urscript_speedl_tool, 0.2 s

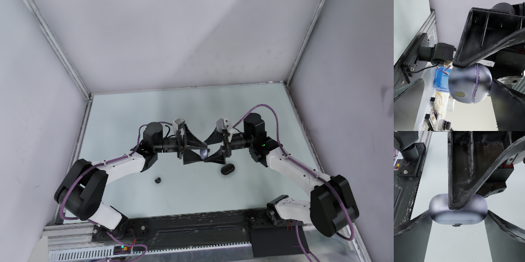R 20 730 400, -99 13 -9, -9 1 100, 64. L 6 740 404, 98 15 12, 14 -99 5, 81. Camera 956, -1 83 56, 100 2 0

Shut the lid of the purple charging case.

speedl(in_tool([0.000, 0.000, 0.000, 0.00, 0.00, 0.00]), a=5) # right
rq_move(186) # right
speedl(in_tool([0.008, -0.003, 0.001, -0.05, 0.00, -0.01]), a=5) # left
rq_move(15) # left
